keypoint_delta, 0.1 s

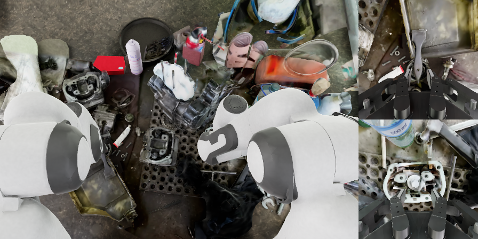R 175 1075 369, 0 100 -1, 3 -1 -100, 50. L -288 1058 336, 0 100 0, -92 0 -40, 32. Camera 1182, 2 92 40, 100 -2 0

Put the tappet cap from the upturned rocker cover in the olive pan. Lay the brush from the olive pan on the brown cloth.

R497507504501501497501501506 L499508504495499498504499500
